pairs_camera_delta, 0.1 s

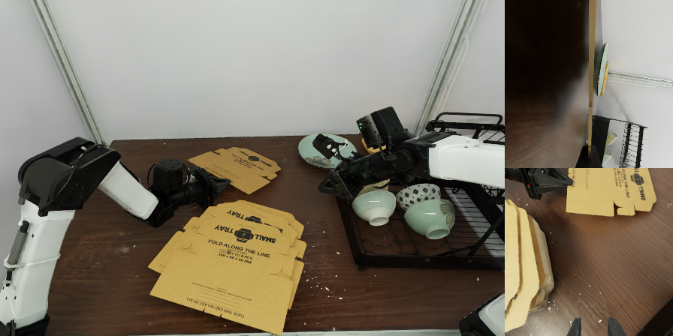R 170 40 710, -54 30 79, 65 -45 62, 23. L -74 41 877, 78 -21 59, 13 -87 -47, 1. Camera 654, -2 -76 -65

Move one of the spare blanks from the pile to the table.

R: position x=+1 y=+2 z=+0 rotation rx=-0.6 ry=+0.3 rz=+0.0 grip=+1 | L: position x=+2 y=-3 z=-1 rotation rx=+1.5 ry=+1.0 rz=+0.2 grip=-1
